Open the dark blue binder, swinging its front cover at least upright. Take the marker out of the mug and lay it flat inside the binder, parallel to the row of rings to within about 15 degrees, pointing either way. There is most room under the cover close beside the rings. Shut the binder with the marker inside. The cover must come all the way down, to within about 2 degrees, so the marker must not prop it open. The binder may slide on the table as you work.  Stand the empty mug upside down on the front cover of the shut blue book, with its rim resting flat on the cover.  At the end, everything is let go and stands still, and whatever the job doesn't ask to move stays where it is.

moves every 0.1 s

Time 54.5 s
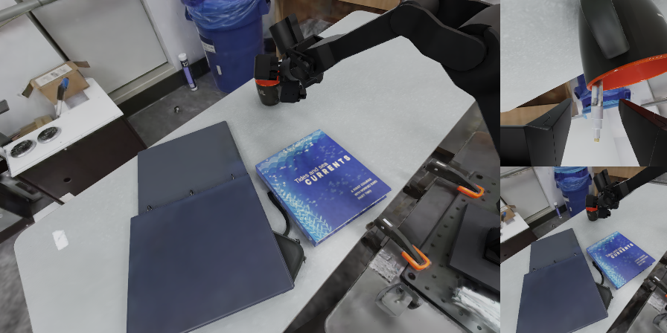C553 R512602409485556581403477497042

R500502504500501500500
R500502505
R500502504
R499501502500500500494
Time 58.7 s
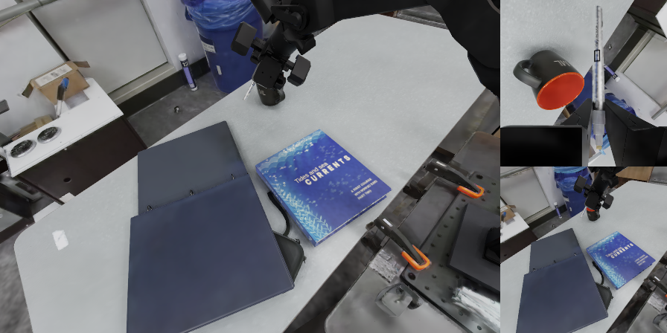C553 R497585390465573559418445518007

R493503489494502505500
R493504488493502505500
R492504488493502506500
R492505488493501506500
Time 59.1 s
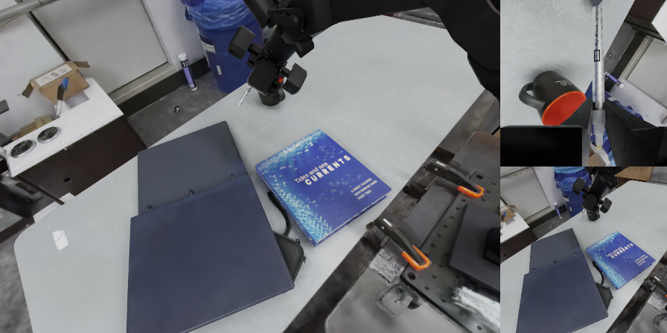C553 R495586386462575554422443525007

R493503489494501505500
R493503489494502504500
R494504488493502505500
R493504488493502505500
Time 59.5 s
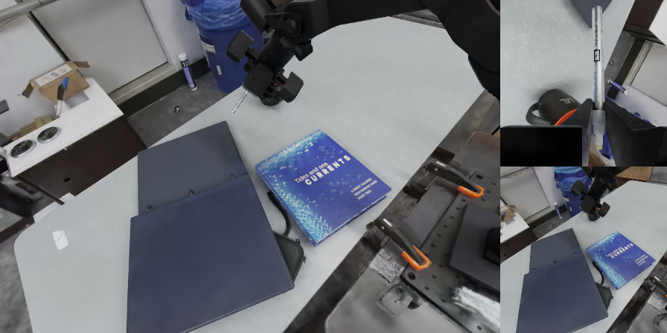C553 R492588381458578547427440533007

R493505488493502505500
R495504490494502504500
R494504489493502504500
R493502488493503504500
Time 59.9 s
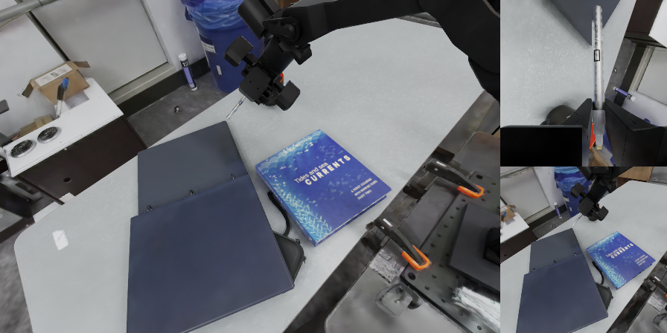C553 R490590377456579542431440540007

R493503487492503504500
R493504487492503504500
R494504489494502504500
R494504490494502504500
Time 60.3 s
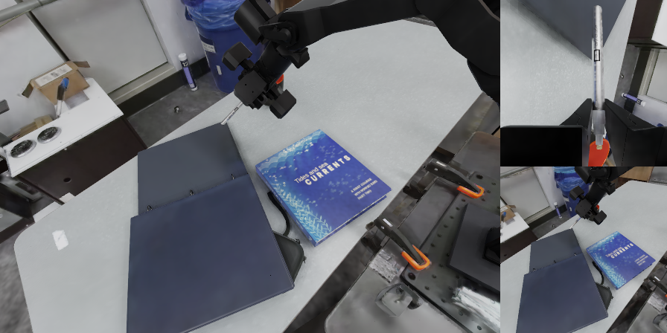C553 R488592372453581535436441550007

R493504489493502503500
R492504488492503503500
R492505487492503504500
R493504490493502503500
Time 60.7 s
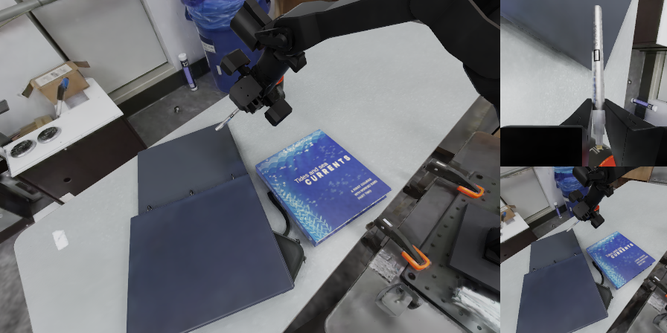C553 R485594368451582528440445558007

R493504490493502502500
R493504490492503502500
R491505488491503503500
R491504488492503503500
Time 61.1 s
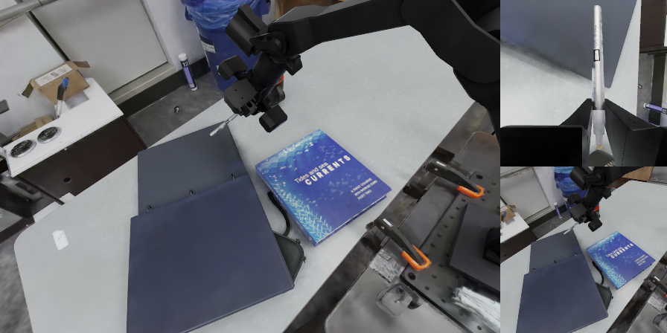C553 R482596364450584521444450566007

R492503490494502502500
R492504491493502502500
R491504490492503502500
R490504489492503502500
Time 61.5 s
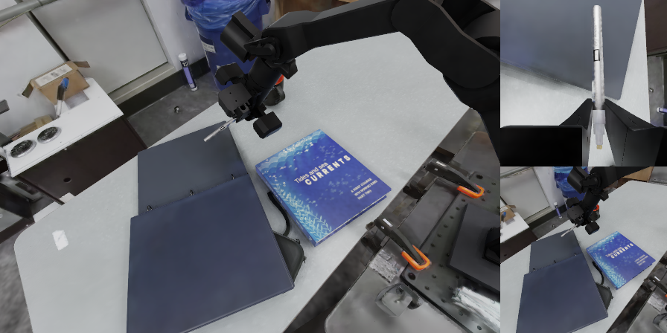C553 R479597360448584515448456573007

R490505489492503501500
R492504491493503501500
R492503491493503501500
R490504490492502501500
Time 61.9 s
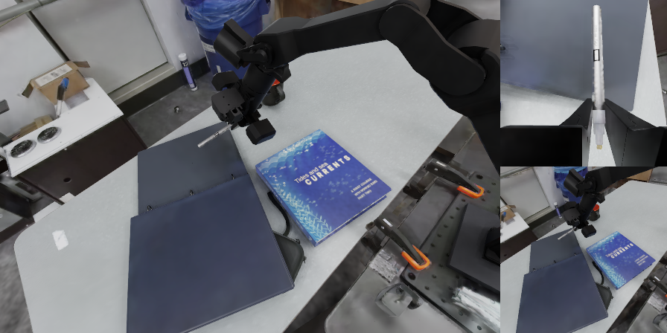C553 R476599357448585509451462578007

R490504490491503501500
R489505489491503501500
R491505491493503500500
R491505492493503500500
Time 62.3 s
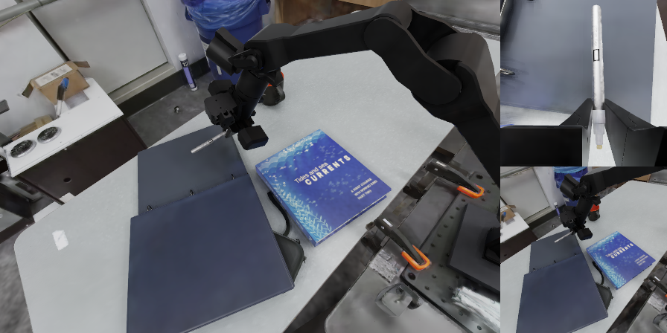C553 R472602353448586501455472585007

R491505491493503500500
R490506490492503500500
R490506490492503500500
R490506490492503500500
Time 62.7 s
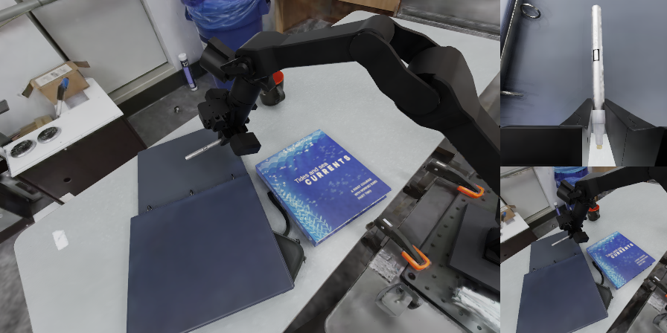C553 R469604350449586495458481589007

R491507492494502500500
R492509493494502500500
R493510493494502499500
R493509493495502499500
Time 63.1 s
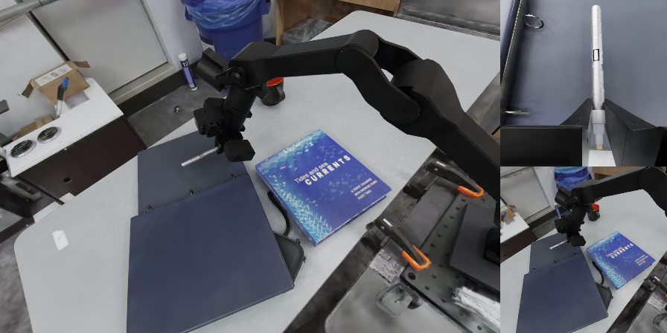C553 R466609347450586488461490592007

R494508495496502500500
R494508495496502500500
R495506496496502500500
R496505497497501500500
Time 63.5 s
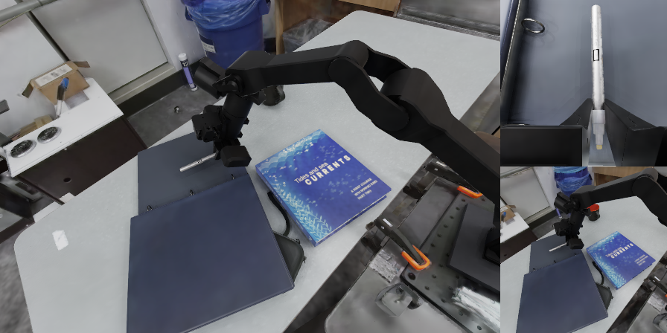C553 R464612345450585485464495593007

R497505498498501500500
R497505498
R498506499
R499506498499500500500
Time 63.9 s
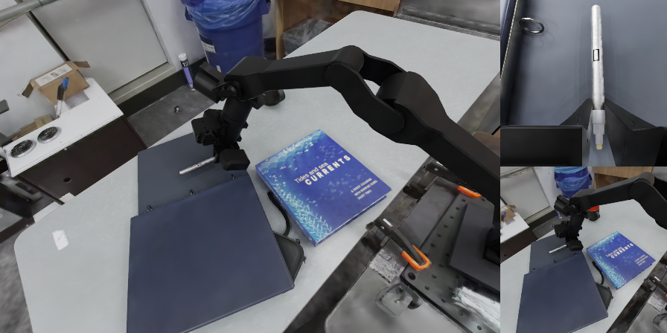C553 R463614344450585484464496593007

R499505500
R499504500499501500500
R498504499
R499504499
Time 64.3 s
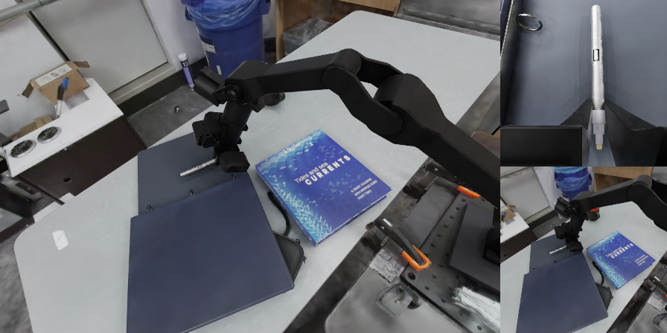C553 R463616344450585484465498594007

R499504499
R499504499499500500500
R499504500
R498504499
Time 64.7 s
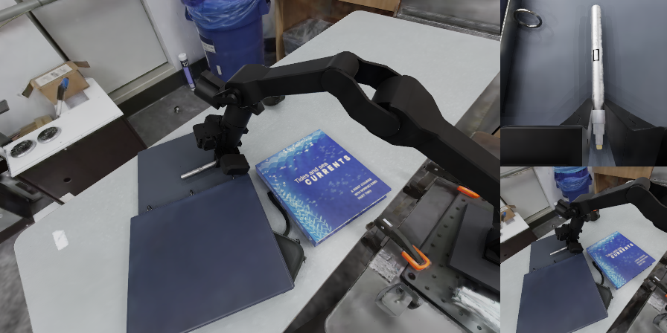C553 R463618344450585483465498594007

R498503499499500500500
R499503499
R499503500
R499503499
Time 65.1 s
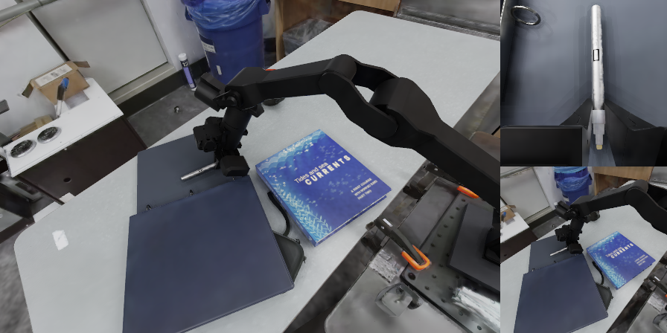C553 R462619343450585482465499594007

hold
hold
hold
hold
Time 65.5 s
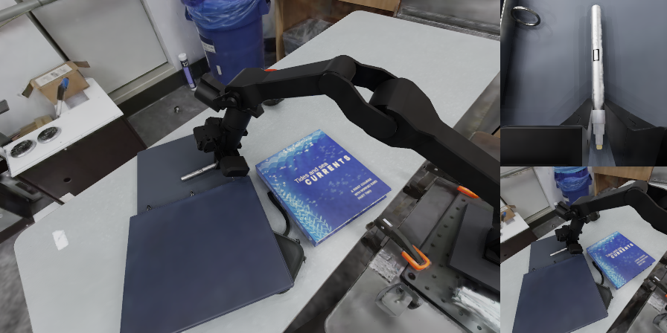C553 R462620343450585482465499594007

R500500500499501500519
R500499501500501500519
R500499501500500500512
hold
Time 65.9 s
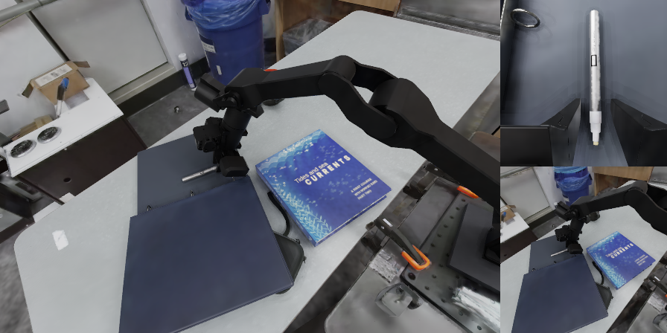C553 R462620343450585482466500594027

hold
hold
hold
hold
R502485498502500500500
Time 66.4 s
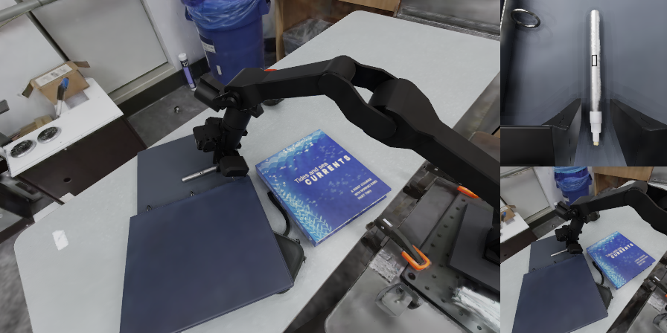C553 R462619343451585482466500594025

R506472496503500500500
R508461488509500502509
R509457481514500503509
R512463471517500504514
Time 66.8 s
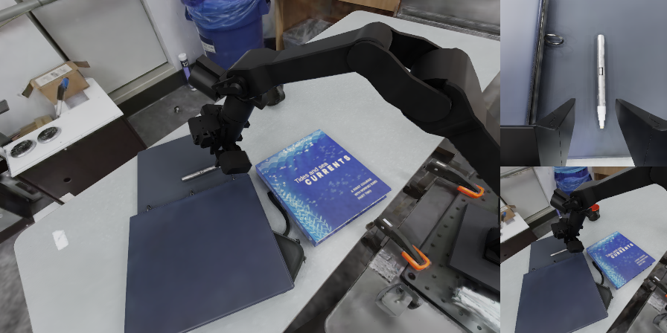C553 R466604337448585494465485592036

R514466465518500505508
R511479472513500504513
R507490481507500502507
R505495488503500501505
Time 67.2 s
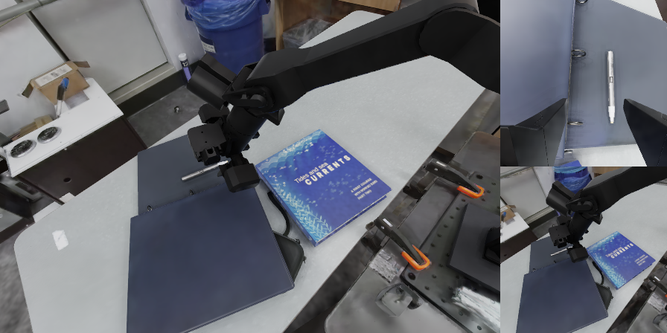C553 R469597327444583506465470589051

R505496488503500501500
R504495486503499502500
R505495487503500502500
R505495488503500501500
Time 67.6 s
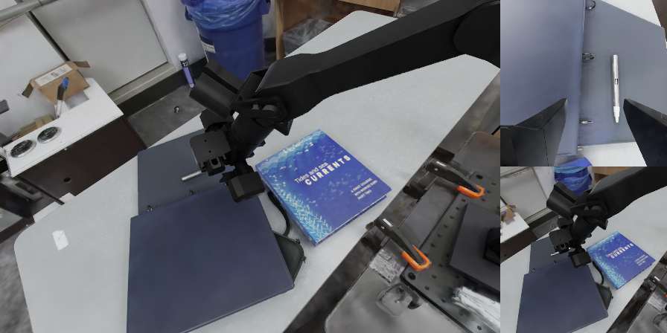C553 R471595321443581510465465587051

R504496489503500501500
R504497489503499501505
R504497487502499502505
R505497486502499502500
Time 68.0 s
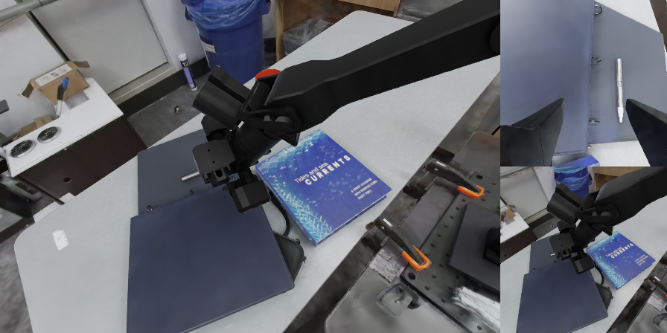C553 R473594316441580512465461585055

R505497487
R505497487502499502500
R505497487503499502500
R504497486503499502500
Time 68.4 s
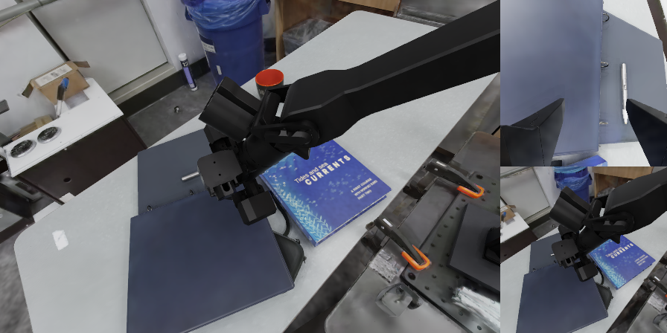C553 R475593310439578513464458583055

R504498488
R505499489501499501506
R505498487502499502506
R505498486
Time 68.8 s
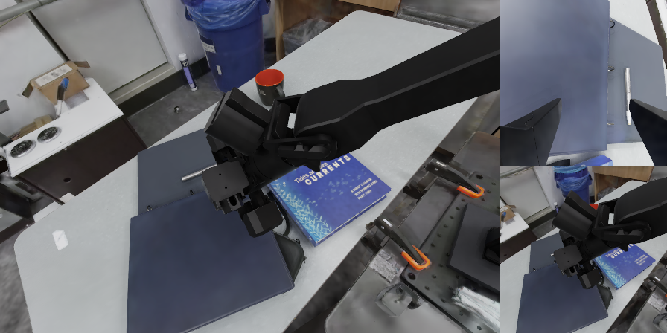C553 R477592305437577514464455582061

R504498486502499502500
R505498487
R505498487502499502500
R504497486502498502500
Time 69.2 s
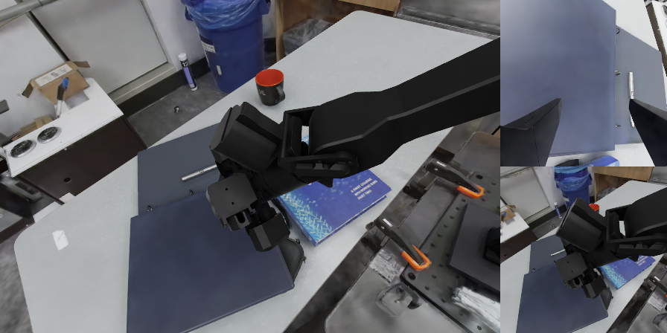C553 R479592299435575515463452580061

R504499488
R504499488501499502506
R505499487502499502506
R504497486502499503505
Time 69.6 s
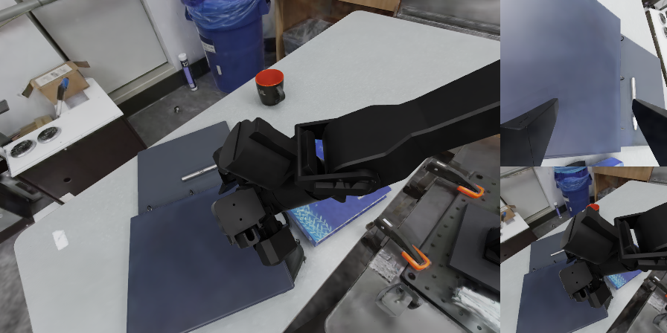C553 R481591294433573515463449578067

R505497487502498503500
R505498487501498503500
R505499486502499502500
R504498486502499502500
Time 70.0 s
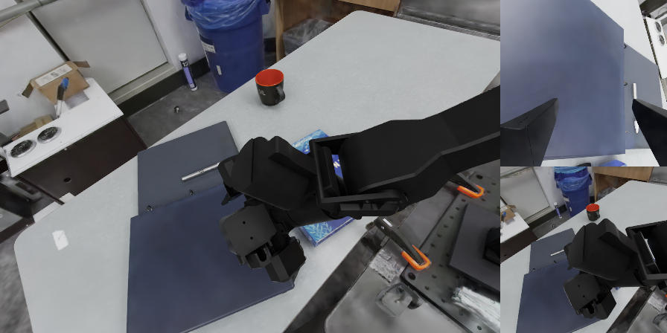C553 R483591289430570515463447576067

R504498489
R504498489501499503507
R504498487501498503507
R505498486501498503500
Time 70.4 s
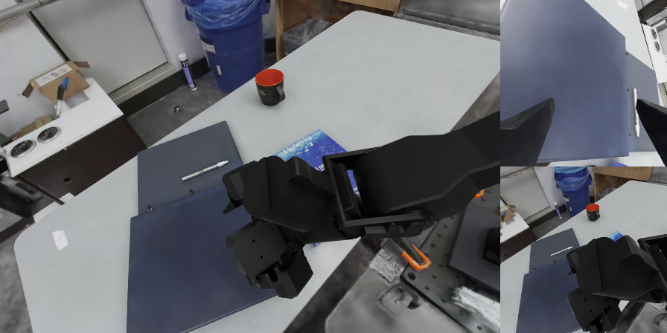C553 R485590283428567515463444574074

R505497486501498503500
R505498486502499503500
R504498486502499503500
R505498487501499503500
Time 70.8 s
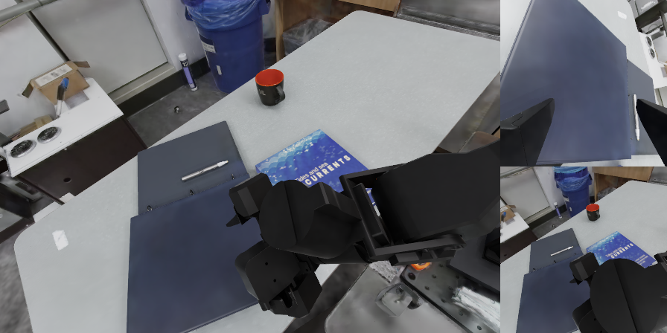C553 R487589278425564515463441572074

R504498488501498503500
R504499488501498503508
R504499487501499504508
R505500486501499504505
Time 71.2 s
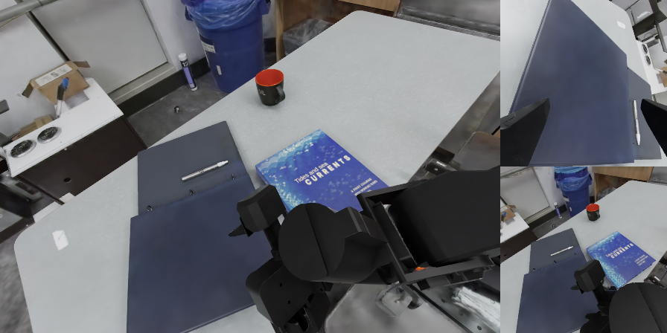C553 R489589272421560514465438570082

R505500487501499503500
R505499488501499503500
R504499488501499503500
R504499489501498503500
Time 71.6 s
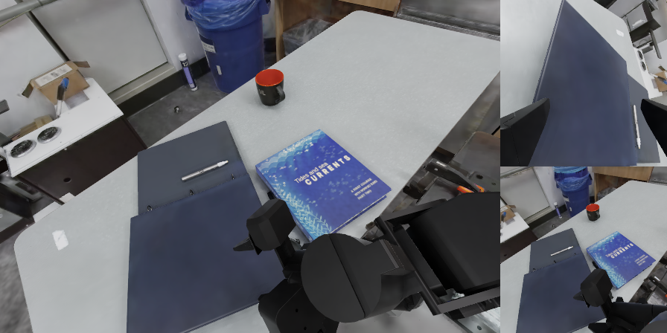C553 R491589267419556513466435568082

R503499490500498503500
R503500492
R502502494500500502500
R501503495
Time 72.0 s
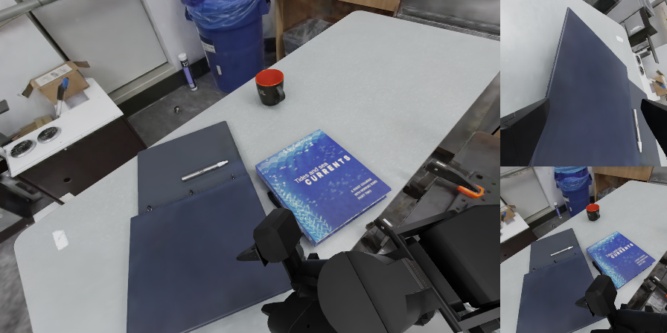C553 R492589264417554512467434567082

R501505495500500502500
R501504496
R501504497
R501503498500499501500
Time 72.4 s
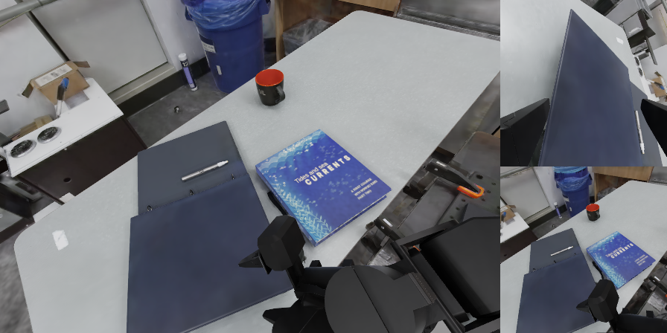C553 R492591263416553512468433567082

R501503498
R501504497
R501503497
R502504497501500501500
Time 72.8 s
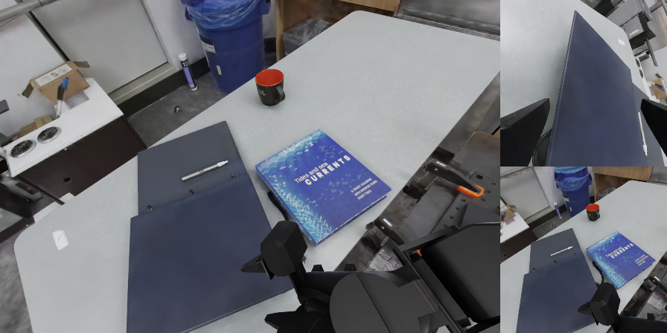C553 R493593261415552511468433567082

R501503497
R501503497
R501502497
R501504497500499501500
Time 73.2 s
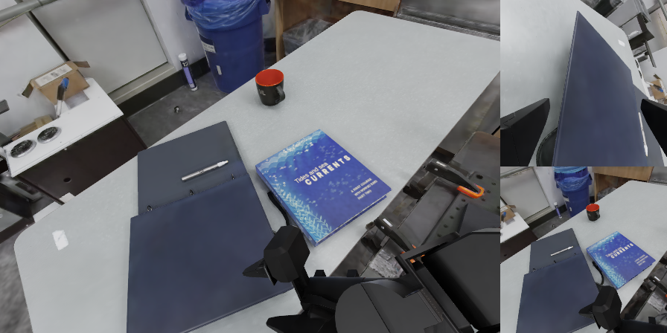C553 R493594260415551511468432566082

R501503497
R501503499
hold
hold
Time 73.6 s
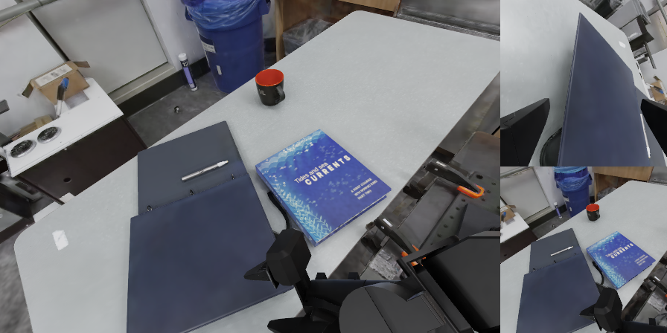C553 R494595260414550510468432566082

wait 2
R499504503500501500500
R499511505500502499500
R499513507499503498500
R499514507499503498500
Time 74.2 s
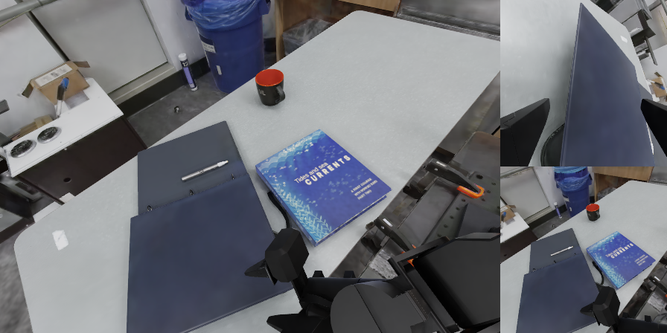C553 R493598262415552513469433567082

R499514508499503498500
R499510505
R497507505
R496507506501501500500
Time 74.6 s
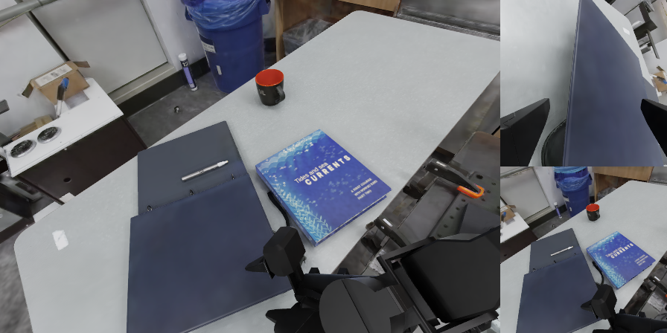C553 R493602264416553515470434568082

R495507507501502499500
R495506506
R495505506
R496505505500501500500
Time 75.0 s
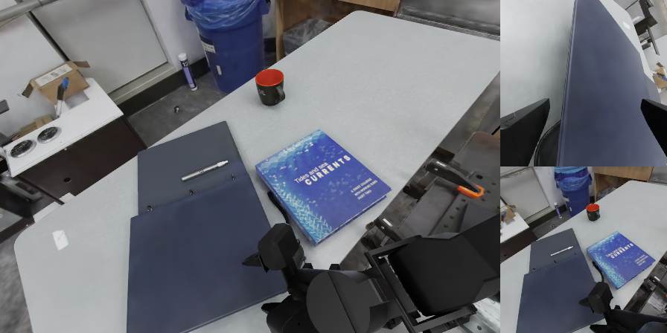C553 R491604266417553517471433569082

R495504504
R496504503500501500500
R497502504
R497502503500501500500
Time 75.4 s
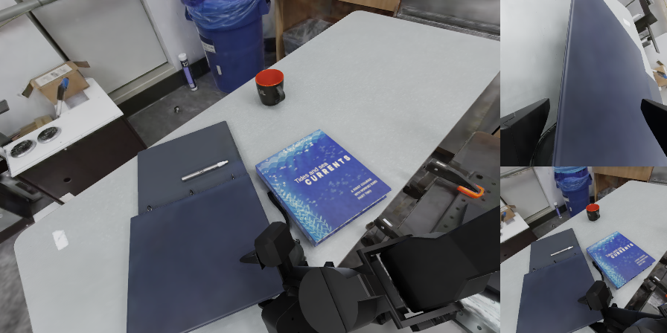C553 R489606268417554518472434569082

R496501503
R496501503
R496501503501501500500
R496502502
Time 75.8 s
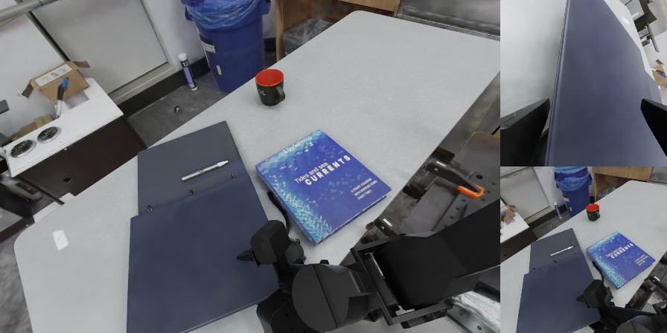C553 R488607269418554519472433569082

R496501502
R497501502
R497501503
R496501503501500500500
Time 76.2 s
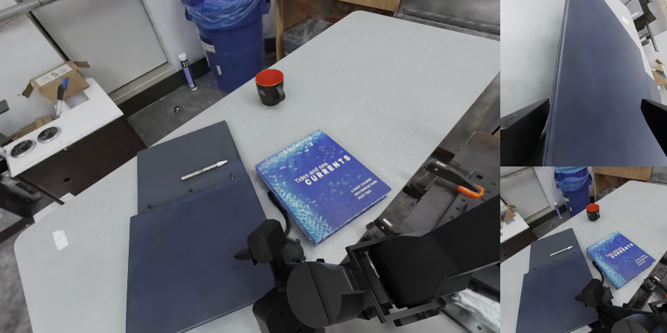C553 R486607270418553519472433569082

R496501503
R497501502
R498501502
hold
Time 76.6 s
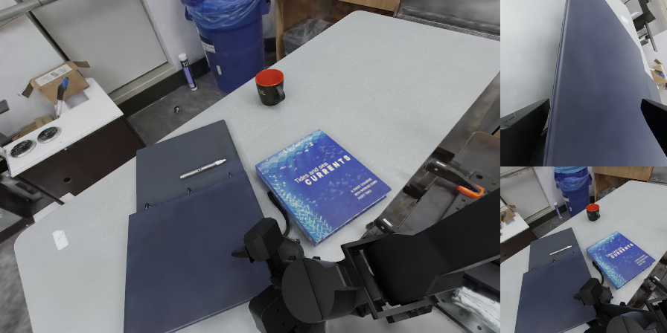C553 R485608271418553520472432568082

hold
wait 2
R505494504501500508500
R509485509501501517500
R512482511501501520500
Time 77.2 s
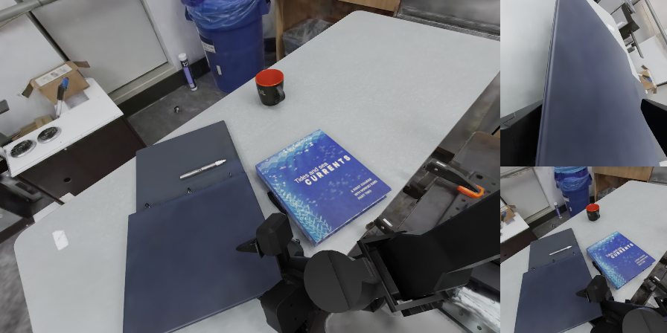C553 R488605273411541520483429568082

R510482511500502520500
R508478512493504516500
R505472511487505514500
R502470512483505512500
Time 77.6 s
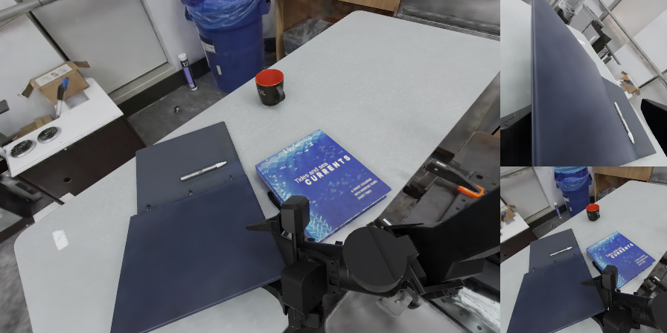C553 R491596278406523523502435576082

R501471513483505512500
R500472514483504512500
R500474515483504512500
R499475517483503512500
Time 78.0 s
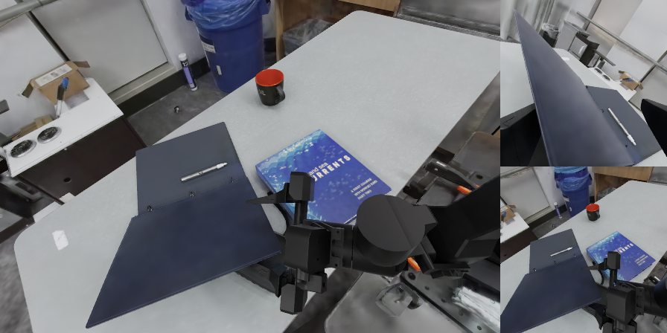C553 R491586283404515524515453587082

R498475518483503513500
R496475521483503512500
R495474523483503512500
R493475525483502512500
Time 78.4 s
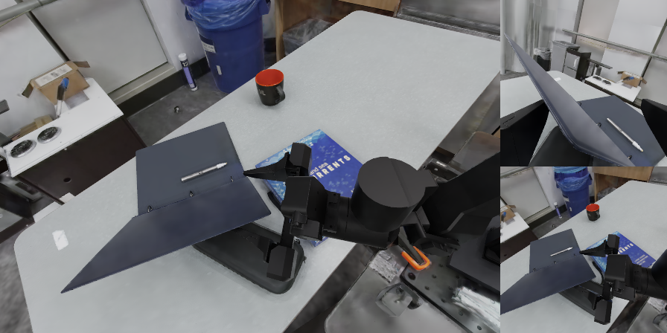C553 R489576293404504527526481595082

R492476527482502511500
R494484519487500508491
R496492510493499504491
R498496505497499502500
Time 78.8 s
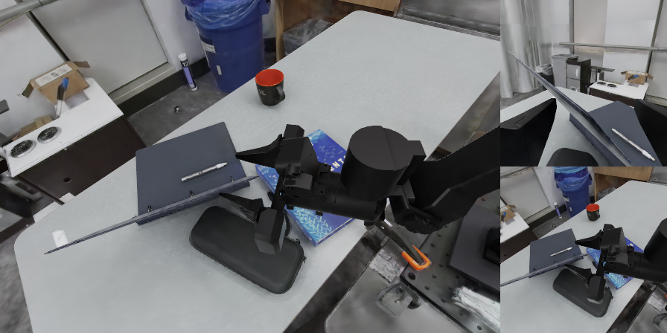C553 R487571300404500528528499596072

R498497505497500502500
R498497503497499502500
R498496503
R498497503498499501500
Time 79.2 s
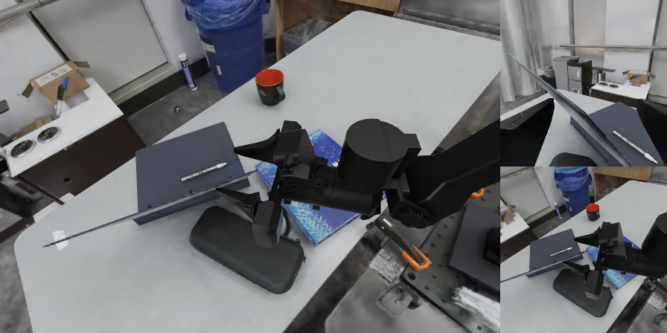C553 R486570301404499527527502596074

R498496504498500502500
R498496504497500502500
R499497503497499501500
R499497504498499501500
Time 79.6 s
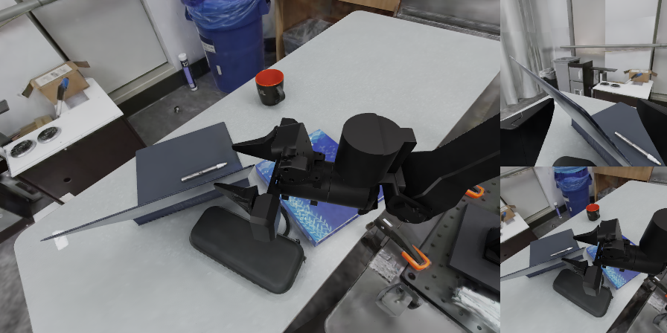C553 R486569303404499526526506596074

R499497503498499502500
R498497503
R498497504497500501500
R498497503
